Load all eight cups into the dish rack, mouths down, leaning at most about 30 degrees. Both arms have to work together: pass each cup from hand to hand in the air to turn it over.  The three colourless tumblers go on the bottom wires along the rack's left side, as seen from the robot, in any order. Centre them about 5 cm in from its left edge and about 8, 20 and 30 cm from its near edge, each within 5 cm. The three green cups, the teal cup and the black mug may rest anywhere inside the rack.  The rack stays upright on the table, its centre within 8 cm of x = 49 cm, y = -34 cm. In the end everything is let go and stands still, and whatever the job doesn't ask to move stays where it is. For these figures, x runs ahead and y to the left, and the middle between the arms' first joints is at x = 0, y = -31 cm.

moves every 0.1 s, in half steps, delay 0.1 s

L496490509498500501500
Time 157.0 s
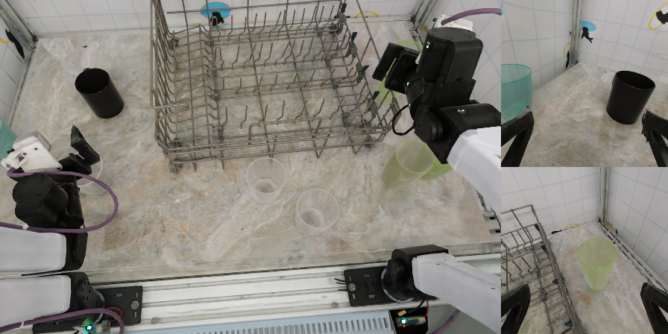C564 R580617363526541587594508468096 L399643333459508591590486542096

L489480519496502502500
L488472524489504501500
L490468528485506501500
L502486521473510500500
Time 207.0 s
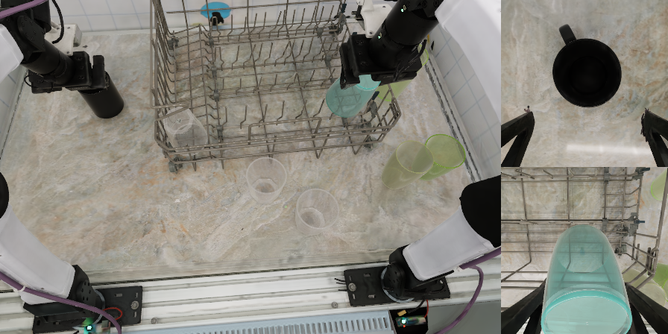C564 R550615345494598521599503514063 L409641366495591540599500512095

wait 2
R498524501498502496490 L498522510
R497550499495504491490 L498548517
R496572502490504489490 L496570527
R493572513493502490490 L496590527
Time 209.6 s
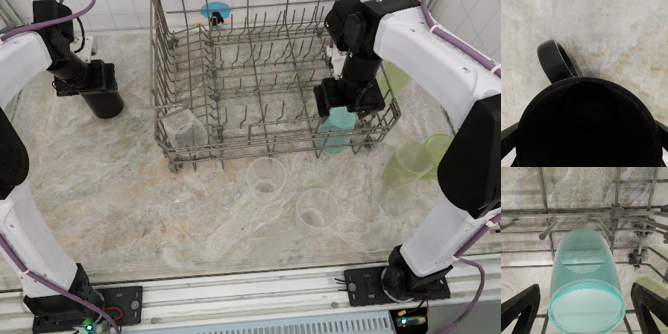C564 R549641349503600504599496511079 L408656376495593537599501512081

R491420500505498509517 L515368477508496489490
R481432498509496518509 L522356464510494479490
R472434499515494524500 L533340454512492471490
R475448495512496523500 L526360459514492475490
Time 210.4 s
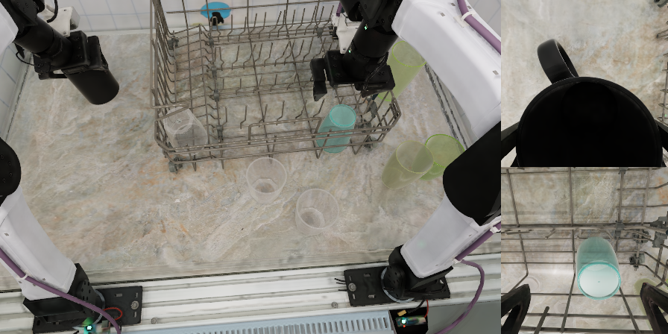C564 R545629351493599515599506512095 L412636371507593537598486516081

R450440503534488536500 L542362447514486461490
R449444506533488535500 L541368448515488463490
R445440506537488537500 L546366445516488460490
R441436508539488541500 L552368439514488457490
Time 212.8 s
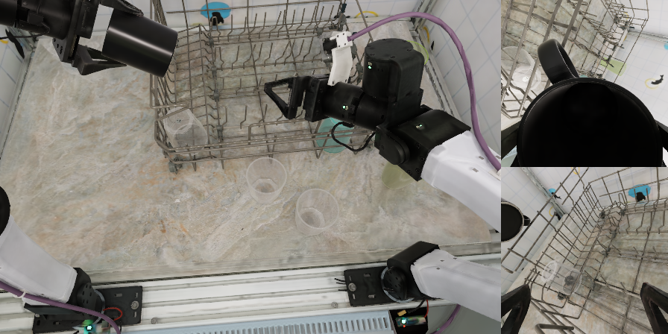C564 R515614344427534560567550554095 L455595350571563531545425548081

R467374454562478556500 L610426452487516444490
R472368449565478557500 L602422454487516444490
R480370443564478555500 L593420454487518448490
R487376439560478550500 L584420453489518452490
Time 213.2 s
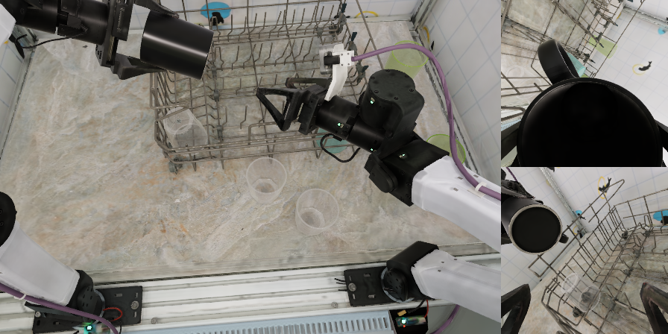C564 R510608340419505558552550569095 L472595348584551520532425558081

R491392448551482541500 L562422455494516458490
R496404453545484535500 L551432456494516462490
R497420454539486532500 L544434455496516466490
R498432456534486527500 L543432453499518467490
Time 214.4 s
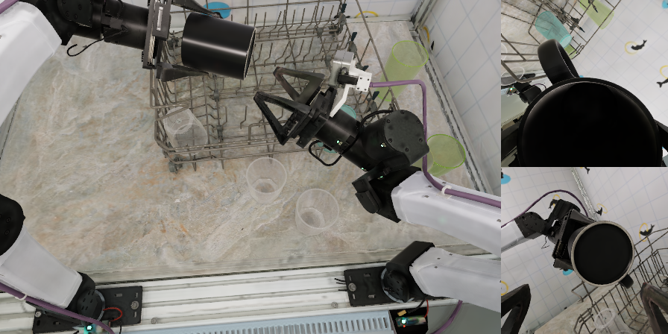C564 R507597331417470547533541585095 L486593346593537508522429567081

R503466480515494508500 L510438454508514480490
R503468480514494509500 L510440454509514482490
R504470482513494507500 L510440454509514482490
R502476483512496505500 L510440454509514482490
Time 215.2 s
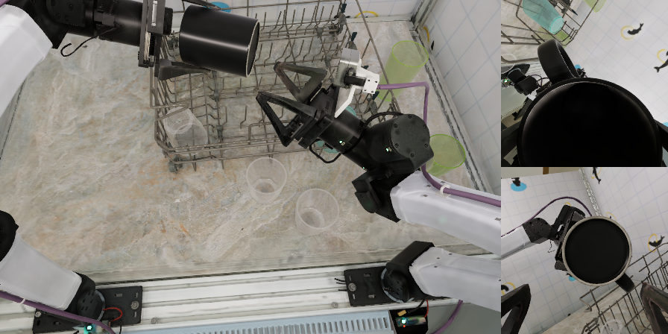C564 R507592329417464542529536588095 L487585340596529505520424562081

L501506502
L501510506
L500508504
L500506504
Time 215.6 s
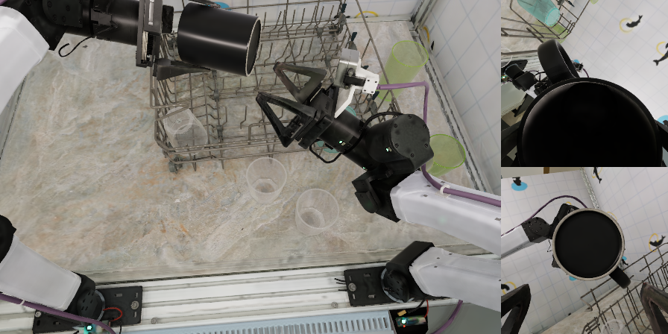C564 R507592329417464542529536588095 L487585339596528504519424562081

L500506504
L500506504
L500506504
L500506504
L500506504
L500506504
L500506504
L500506504
R502496499 L500506504
R502496499 L500504504
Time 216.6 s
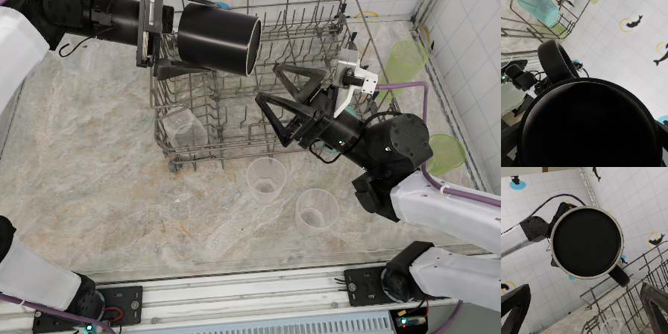C564 R507593329417465542529537588095 L487585340596528504519424562081

R502494499 L499504503
hold
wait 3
R476490515
R456484529
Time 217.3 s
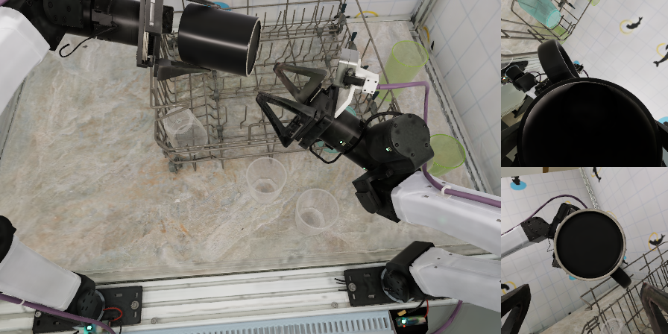C564 R507592329417465542529537588095 L487585340596528504520424562081

R453486535
R452488543
R458480544499506498500
R463474542
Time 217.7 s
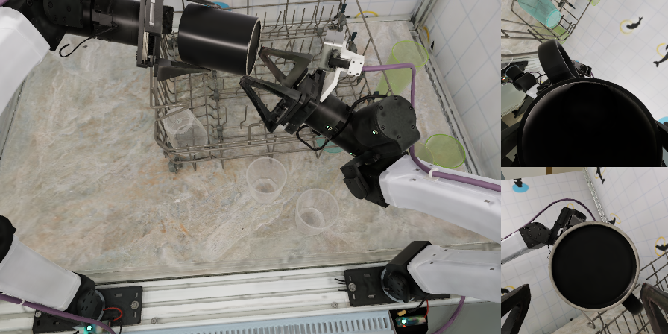C564 R500586333417462540527536589095 L487585340596528504519424562081

R469480536
R475498526497504495500
R476510524495504496500
R480518517495502496460
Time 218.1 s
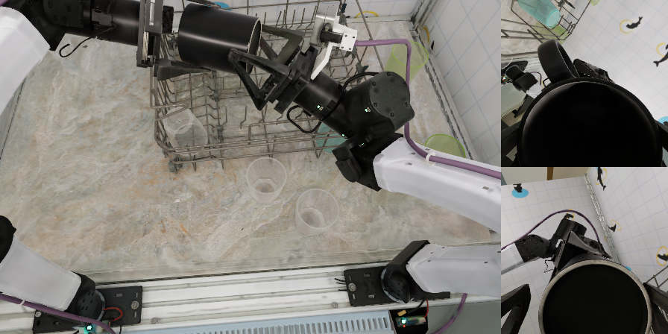C564 R498581336417461540527535590095 L487585340596528504519424562081

R483522515495504496460
R482518505497498495477
R481518503499498494476
R481518503499498494476
R483518502499498494490
R483518502499498494490
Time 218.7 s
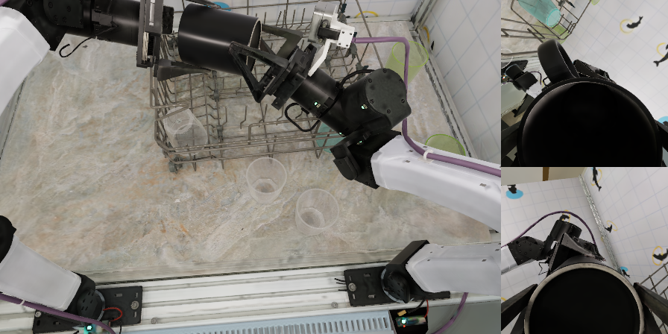C564 R498581338418462543530536588080 L487585340596528504519425563081

R485518501499498494490
R485518501
R485518501
R487516500
R487516500
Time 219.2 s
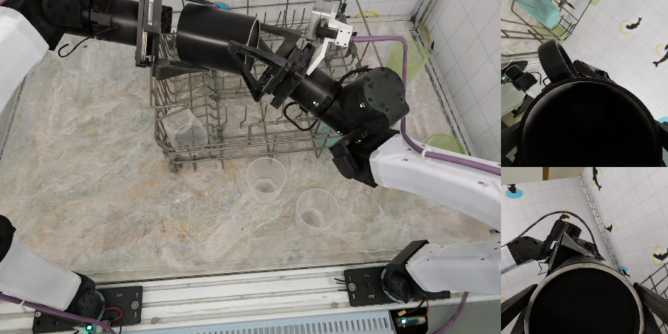C564 R497581338418462543530536588080 L487585340596528504519425563081

R488516499
R488516499 L504500498500500500516
R488516499 L504500498500500500516
R488516499 L504500498500502500513
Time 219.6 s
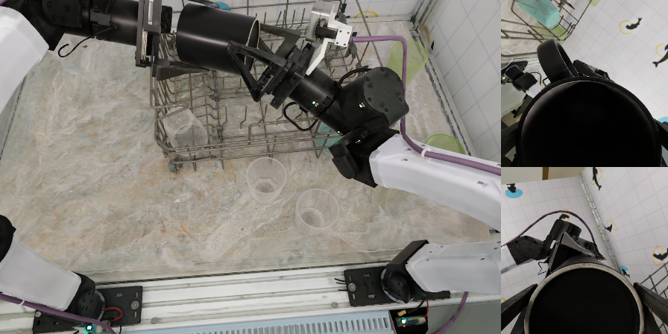C564 R496583339417464543530536588080 L487586340596528505519425563095

L503500496
L503496496
L503496496
R508500494 L487492496
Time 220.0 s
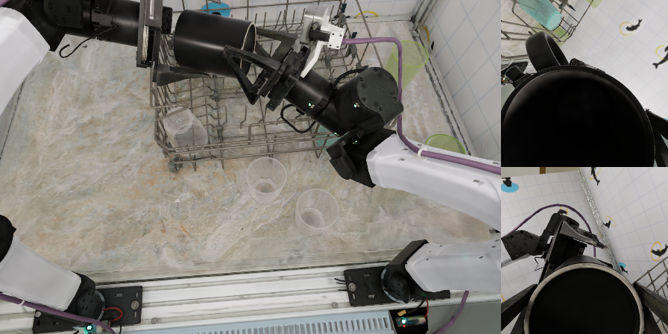C564 R496583339417464544531536588080 L487586340596529505519425563096

R516502492 L471488497
R531500486 L444480495
R546500481 L420472494
R555506490497500495490 L408470496509496500500
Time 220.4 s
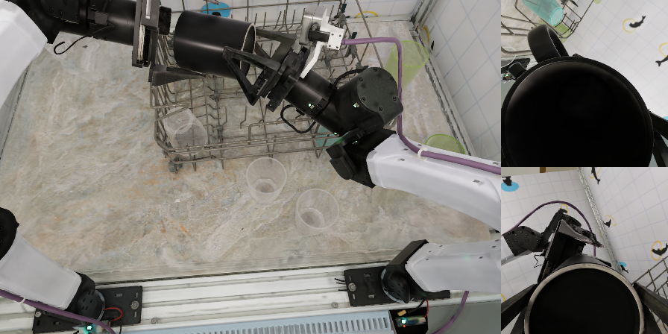C564 R497584339417465544531536588080 L483584339596528502521426564096

R557508498495502489490 L410476492514494502500
R548504511494502480490 L422492484520494503500
R551494525496510479490 L434502477518494504500
R555486541501514475490 L442506474522492507500
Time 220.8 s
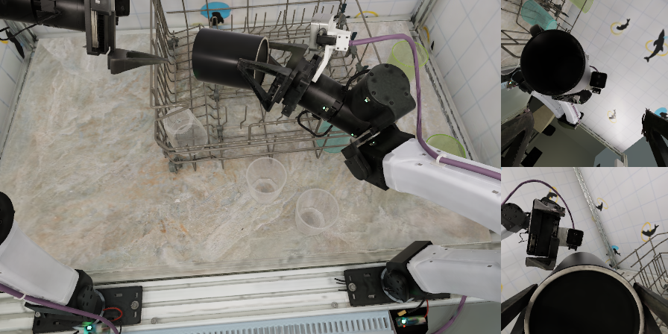C564 R502594342413483547537541584080 L471579341596528510518418554096

R554472549503516471490 L443500468528492506500
R555462555504516469490 L447496462535490507500
R554464558505516466490 L450494467540488509500
R554474562503514462490 L452498473545486508500
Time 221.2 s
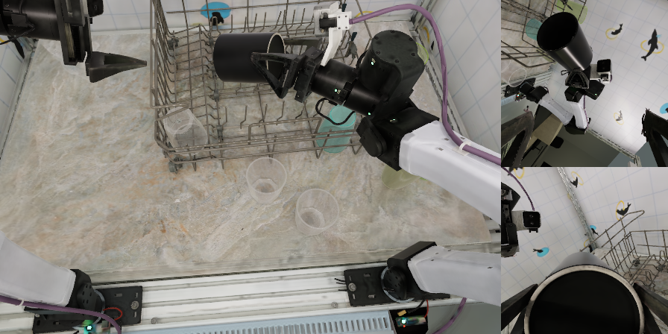C564 R508598352415505553551539577080 L463579337594527519517411543096

R555490568499514458490 L455498483550486510500
R556506575493514456490 L457502486551484512500
R559516575491514455490 L460502491554482513500
R548506550497510468490 L467504497541486510500
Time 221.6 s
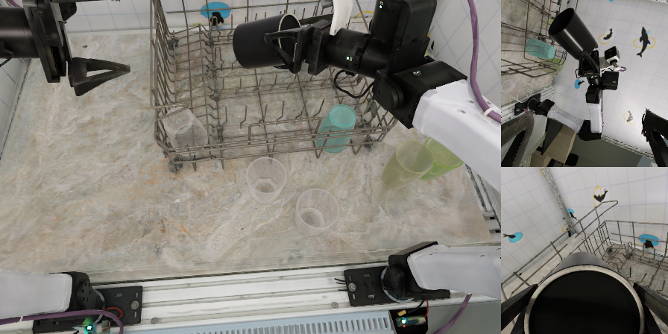C564 R515601363422528556562531572080 L458578333592524530517404523096

R552502552499510467490 L469502500542484512500
R557498558500512464490 L465504502545482513500
R551482555504512473490 L470510502532482510500
R561488561504514469490 L468504499538480512500
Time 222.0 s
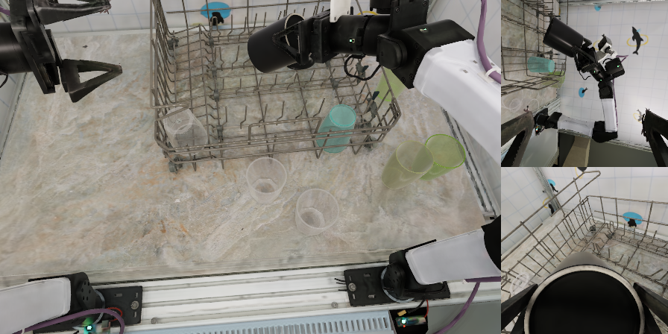C564 R520606370430546554569524568080 L455579331591520538519402505096

R567496560500514464490 L468504499542478512500
R573500573498514456490 L462512497544474511500
R582508572496516453490 L461506498547474512500
R583514561493516452490 L463500503547474512500
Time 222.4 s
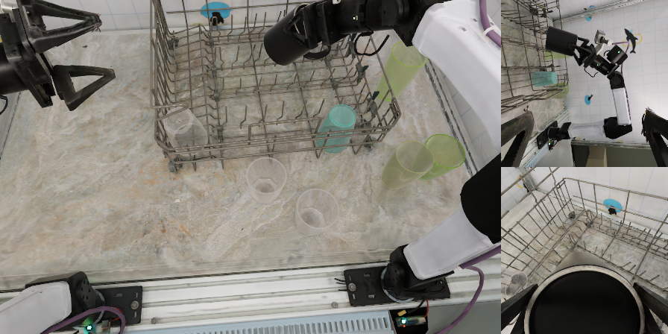C564 R526609379442562553575514565080 L453580328588514546522404486096

R578514547492514454490 L465498507543474509500
R567508535495512464490 L471500508533476508500
R564504528498512470490 L471500510528478506500
R560500525500512473490 L472498512523478506500
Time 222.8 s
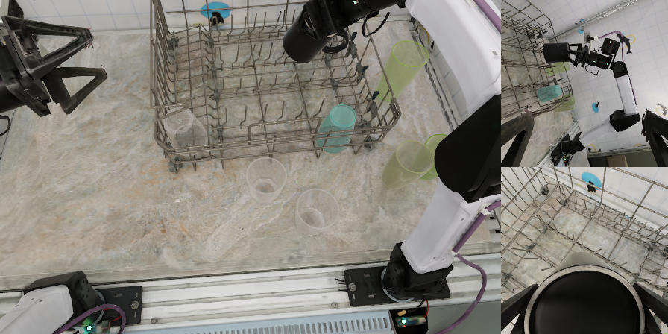C564 R532613384456575549577504563080 L451579326586508551526408470096

R555494528502512477490 L472504512518478504500
R550490528503512480490 L474504511515478503500
R546488524504512487490 L474506511510480502500
R545486522505512488490 L475506513508480503500
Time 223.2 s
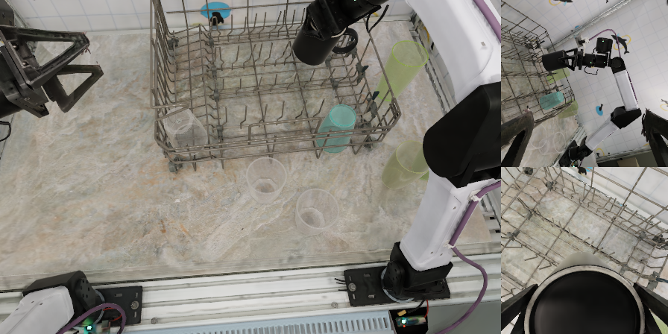C564 R536615386465581547578498563080 L450579325585504553528412462096

R544486525505512488490 L475508513507480501500
R543486527507512487490 L474510511507480501500
R544488529507510487490 L474510511507480501500
R541486524506510490490 L475508513507480501500
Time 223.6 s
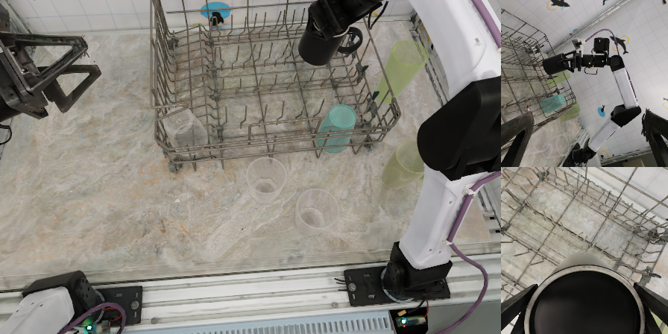C564 R538617387471584545578494562080 L450579324584501555529414457096

R538482521508510494490 L478508514503482501500
R534480518509510495490 L479508515500482500500
R531478516510510497490 L477508516499482498500
R530478518511510499490 L477508516499482498500
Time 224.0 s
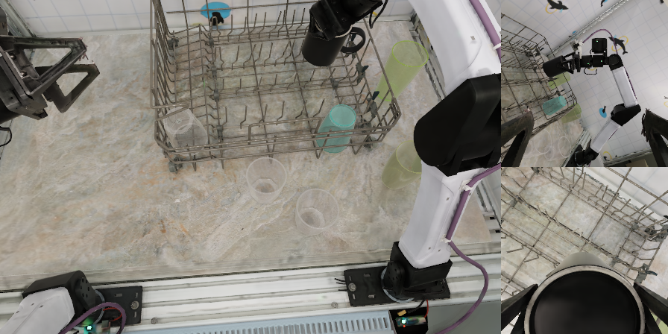C564 R539618388473585544578493562080 L449579324583501555530415456096

R528476519511510499490 L480508515497484499500
R524476517509510500490 L488504511497488499500
R514476515510506502490 L494504505497494499500
R505480509508504503490 L496504502
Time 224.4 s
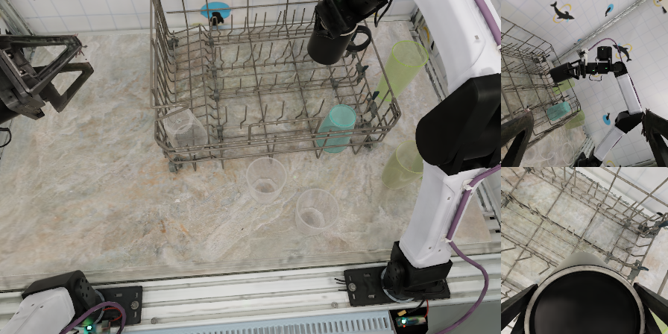C564 R543617389475585546580491560080 L447579326579500561533415458096

R498488505505502502490 L500504500
R496488505 L500504500
R497490504 L502506499
R496490502 L502504499
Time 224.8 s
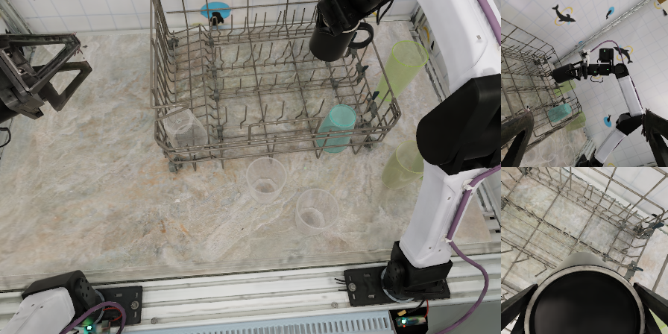C564 R543616390475584547580490559080 L447579326579500562533415458096

R496492502 L502504499
R497492499 L502504499
R499494498
R499494498
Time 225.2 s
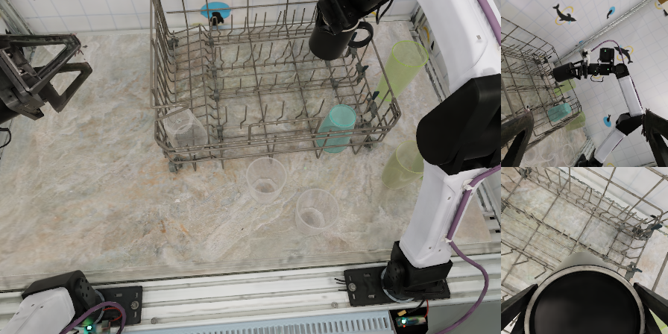C564 R543616390475584548581490558080 L447579326579501562533415459096

R499494498
R499494498
R501494497
R501494497
R501494497
R499494498
R501496497
R501496497
R494488505510500506490
R487482514519500511490
R483480520525500514490
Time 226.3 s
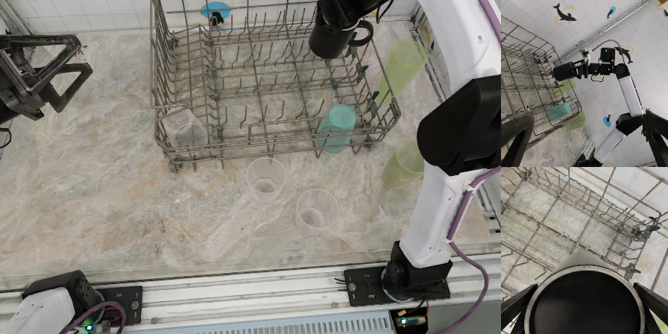C564 R543615390475583550581489558080 L447580326579501562533415459096

R480480526529500517490
R480488526523498513490
R480494522514496511490
R481498516508496507490
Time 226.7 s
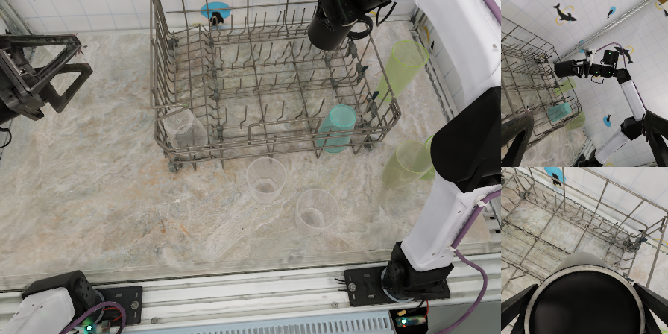C564 R543611392473575560582486555080 L447580326579501562533415459096

R484504508504496507490
R484510504501496506490
R485510501498494505490
R487510500497494504490
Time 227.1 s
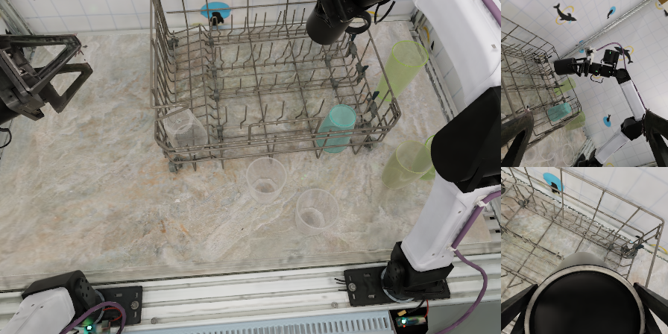C564 R542611394471573562583486555080 L447580326579501562533415459096

R488506499
R494506501
R494506501
R496506502
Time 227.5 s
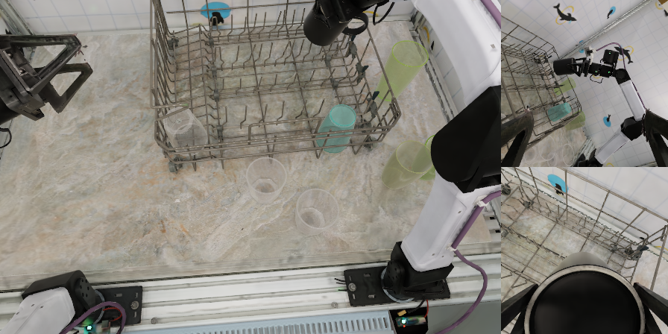C564 R541611394469573561582488556080 L447580326579501562533415459096

R498506501
R499506503
R501506502
R501506502
R501506502
R501506502
R501506502
R501504502
R501506502
R501504502
R501504502
R501504502
R501504502
R501504502
R498532505503500501490
R497558508504500500490
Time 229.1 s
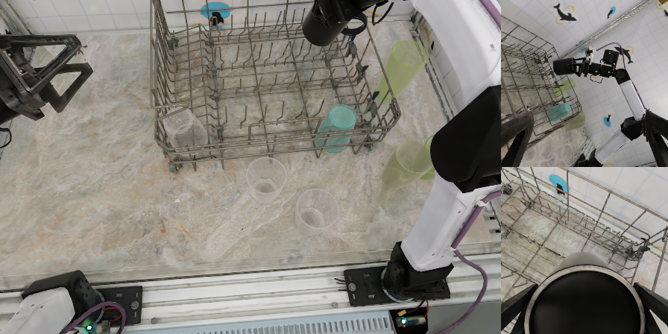C564 R541611394469573561582487556080 L447580326579501562533415459096

R497582499
R500576487
R494548496505500502490
R487534502501500502490
